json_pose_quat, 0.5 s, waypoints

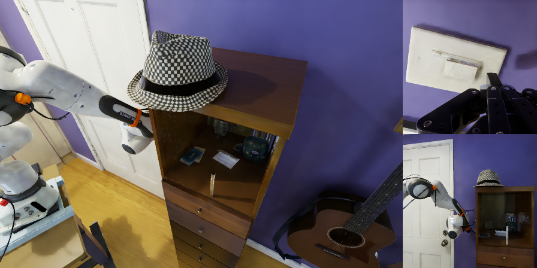R 702 -63 -343, 92 39 0, 10 -23 -97, 0. Camera 255 -813 202, 50 59 -64, 76 -65 1
{"arm": {"position": [0.702, -0.063, -0.343], "rotation": [0.536, -0.633, 0.313, -0.463], "gripper": 0.000}}

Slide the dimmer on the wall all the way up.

{"arm": {"position": [0.700, -0.061, -0.340], "rotation": [0.536, -0.634, 0.311, -0.462]}}
